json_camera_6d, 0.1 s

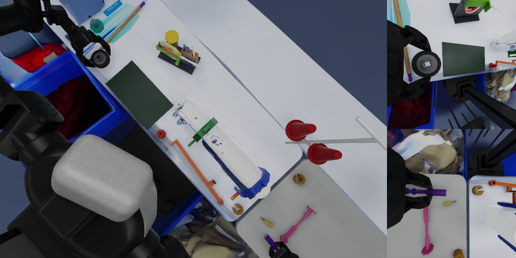R 348 505 1008, -12 -7 99, 76 -65 5, 23. L -413 -308 1067, 31 44 84, -77 63 -4, 80. Camera 1104, 0 -7 -100
{"right": {"position": [0.348, 0.505, 1.008], "rotation": [-0.643, -0.754, -0.134, 0.756, -0.653, 0.045], "gripper": 0.023}, "left": {"position": [-0.413, -0.308, 1.067], "rotation": [0.550, 0.638, -0.539, -0.774, 0.632, -0.043], "gripper": 0.080}}

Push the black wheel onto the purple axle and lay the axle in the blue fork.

{"right": {"position": [0.339, 0.502, 1.003], "rotation": [-0.627, -0.765, -0.143, 0.767, -0.639, 0.057], "gripper": 0.000}, "left": {"position": [-0.407, -0.305, 1.061], "rotation": [0.531, 0.647, -0.546, -0.776, 0.630, -0.008], "gripper": 0.038}}
